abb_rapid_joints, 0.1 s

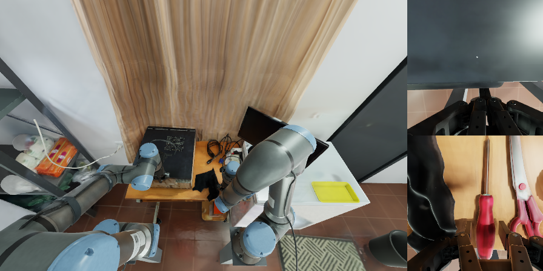R joints -53 -109 -153 -8 90 30, 312 -238 25, -1 0 -100, 11 -99 0, 41. L joints -91 -76 -142 -52 90 -1, 299 168 184, 0 0 -100, -3 -100 0, 1. Camera -108 -61 1075, 65 -2 -76, 1 -100 3
T_ROB_R: MoveAbsJ [-53.1,-109.2,-152.7,-8.1,90.2,29.8], vmax, fine, tool0;
T_ROB_R: g_MoveTo 40.6;
T_ROB_L: MoveAbsJ [-91.5,-75.7,-142.2,-52.0,90.1,-0.9], vmax, fine, tool0;
T_ROB_L: g_MoveTo 0.9;

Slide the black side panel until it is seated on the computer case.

T_ROB_R: MoveAbsJ [-53.1,-109.4,-152.9,-7.9,90.2,29.8], vmax, fine, tool0;
T_ROB_R: g_MoveTo 40.1;
T_ROB_L: MoveAbsJ [-91.5,-77.1,-141.3,-51.3,90.1,-0.8], vmax, fine, tool0;
T_ROB_L: g_MoveTo 0.5;
